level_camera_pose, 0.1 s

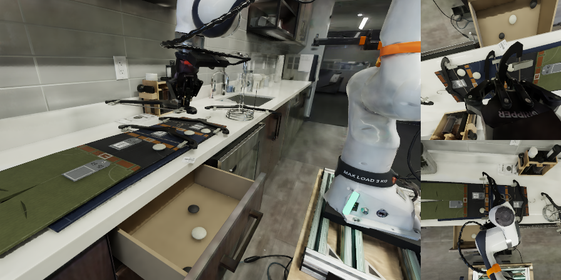R -85 153 680, -11 99 8, -69 -2 -72, 23. Camera 523, 1 37 93, 100 -3 0
R479538420489599508431498428023

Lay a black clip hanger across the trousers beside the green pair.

R470542411488599512431500428004
